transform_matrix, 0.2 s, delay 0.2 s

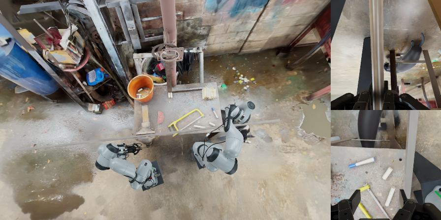R 211 -616 290, 7 19 -98, -97 25 -3, 70. L 266 317 -107, -16 -77 -62, 97 -24 4, 18. Camera 4 -6 1889, 29 -5 -96, -34 -94 -6
right matrix: -0.240 -0.968 0.075 0.211 -0.950 0.250 0.187 -0.616 -0.200 -0.026 -0.979 0.290; gripper: 0.070
left matrix: 0.173 0.971 -0.164 0.266 0.592 -0.236 -0.770 0.317 -0.787 0.036 -0.616 -0.107; gripper: 0.018

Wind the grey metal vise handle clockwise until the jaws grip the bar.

left matrix: 0.231 0.970 -0.077 0.283 0.762 -0.230 -0.606 0.385 -0.605 0.081 -0.792 -0.009; gripper: 0.000
